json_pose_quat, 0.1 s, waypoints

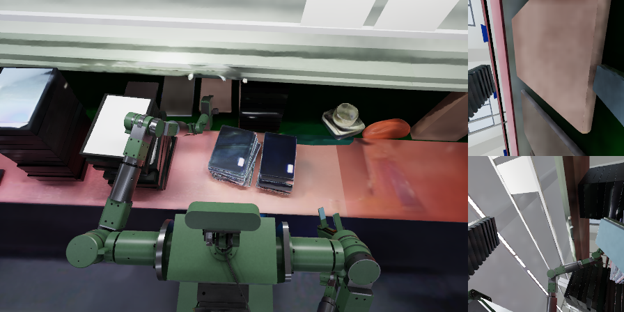R 176 -392 182, 79 29 53, 46 28 -84, 85. L 787 117 48, 86 -9 -49, -50 -1 -87, 86. Camera -100 -15 1176, 46 0 -89, 3 -100 2
{"right": {"position": [0.176, -0.392, 0.182], "rotation": [0.744, -0.379, 0.299, -0.463], "gripper": 0.085}, "left": {"position": [0.787, 0.117, 0.048], "rotation": [0.324, -0.597, 0.625, -0.384], "gripper": 0.086}}

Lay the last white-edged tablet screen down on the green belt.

{"right": {"rotation": [0.744, -0.380, 0.297, -0.462], "gripper": 0.086}, "left": {"position": [0.777, 0.117, 0.048], "rotation": [0.319, -0.600, 0.626, -0.382]}}
